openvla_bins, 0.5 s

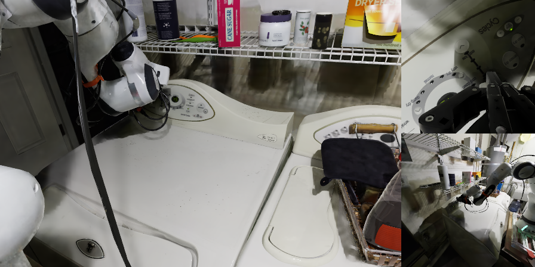R -158 -158 1043, 17 21 96, -60 -76 27, 0. Camera 504, -6 -86 -51

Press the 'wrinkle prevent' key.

178 144 80 117 137 93 1
